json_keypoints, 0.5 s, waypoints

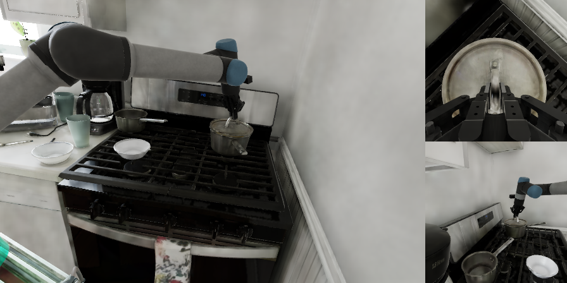R 706 -574 203, 22 -22 -95, -71 -70 0, 12. Camera -242 -554 498, 91 5 -42, 11 -99 11
{"arm": {"points": [679.6, -547.4, 317.0, 716.9, -562.8, 202.9, 694.3, -585.2, 202.9]}}

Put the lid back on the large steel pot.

{"arm": {"points": [679.5, -547.0, 310.6, 730.1, -548.7, 196.4, 680.9, -597.9, 196.5]}}
